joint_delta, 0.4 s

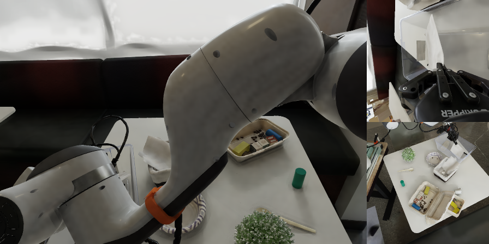R joints 24 69 19 -57 -75 116 17, 750 331 101, 54 -48 -69, -57 39 -72, 4. Camera 275 467 581, 56 -61 -56, -77 -64 -8

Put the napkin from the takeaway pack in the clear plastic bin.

R511536484529477526532496
